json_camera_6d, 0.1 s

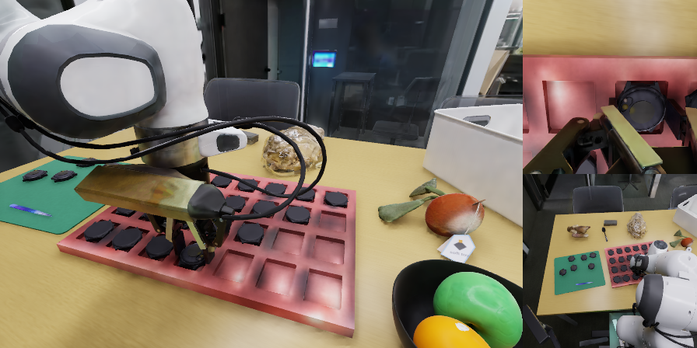R -107 124 414, 1 89 47, -95 -14 28, 46. Camera 330, -2 -88 -47
{"arm": {"position": [-0.107, 0.124, 0.414], "rotation": [-0.309, 0.445, -0.840, -0.951, -0.135, 0.279], "gripper": 0.046}}

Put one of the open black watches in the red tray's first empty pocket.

{"arm": {"position": [-0.107, 0.124, 0.414], "rotation": [-0.309, 0.445, -0.840, -0.951, -0.135, 0.279], "gripper": 0.059}}
